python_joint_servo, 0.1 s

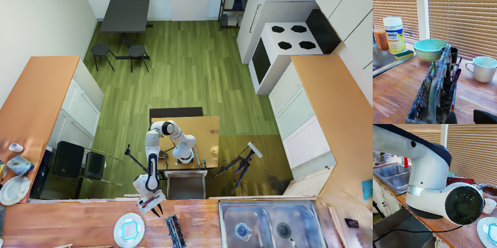R joints 43 -35 -72 -136 37 149 -49, 528 -217 211, 71 45 -53, 52 -85 -3, 20. Camera 576 -22 1701, -48 3 -88, 7 100 0
arm.servo_j([0.745, -0.618, -1.258, -2.376, 0.641, 2.596, -0.854])
arm.gripper.move(0.020)

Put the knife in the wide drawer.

arm.servo_j([0.740, -0.603, -1.256, -2.375, 0.637, 2.592, -0.853])
